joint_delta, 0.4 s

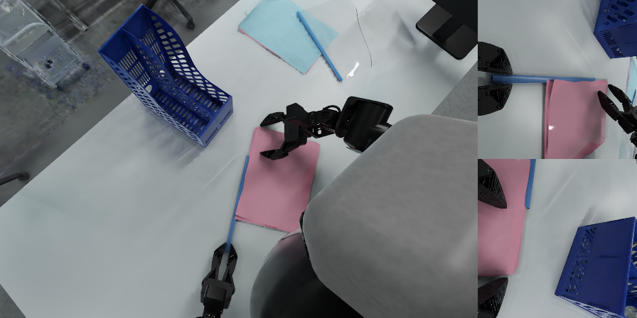R joints -2 -40 34 -108 -14 28 31, 368 -56 5, 31 70 -64, 90 -44 -5, 92. L joints 60 64 -29 -116 14 -21 24, 96 177 15, 65 -49 -58, -61 -80 0, 12. Camera 158 112 860, 20 -9 -98, -41 -91 0

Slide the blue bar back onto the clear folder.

R500500500500500500500499 L489490499487499519501488
